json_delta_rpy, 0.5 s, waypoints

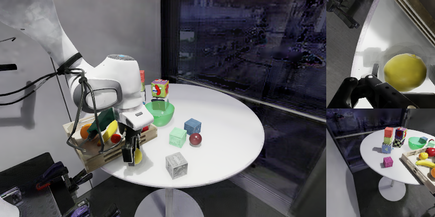R 406 -99 26, 0 0 -100, 75 66 1, 76. Camera 178 -490 459, 60 64 -48, 72 -69 -1

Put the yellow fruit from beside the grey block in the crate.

{"arm": {"position": {"x": 0.1, "y": -0.2, "z": 1.1}, "rotation": {"roll": -0.3, "pitch": 0.3, "yaw": 0.0}, "grip": 0.37}}
